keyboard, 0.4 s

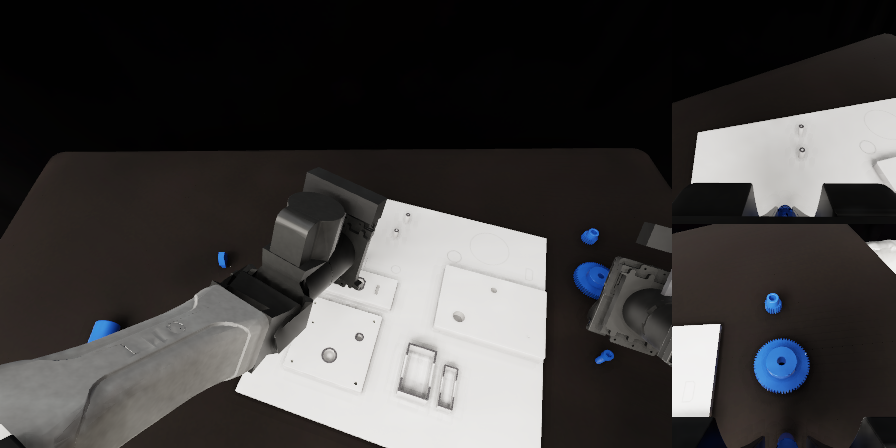R 376 530 223, 27 71 65, 93 0 -38, 36. L 30 501 321, 49 45 75, 84 -1 -54, 11. Camera 559, 0 80 59, 100 1 0

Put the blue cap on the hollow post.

R> x1 L> f8 x11
